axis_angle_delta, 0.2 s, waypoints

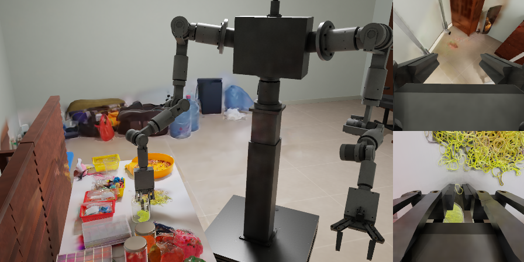R 498 -440 15, 1 0 -100, -67 75 -1, 14. L 699 463 223, 74 -1 -67, -2 -100 0, 74. Base. Camera 1671 423 930, -84 -42 -34, -45 89 0

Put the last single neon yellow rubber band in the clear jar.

right position: 0.1 -0.2 0.3; rotation: -0.45 -0.25 -0.86 0.2; gripper: 0.4
left position: 0.0 0.0 0.0; rotation: -0.70 -0.41 0.59 0.1
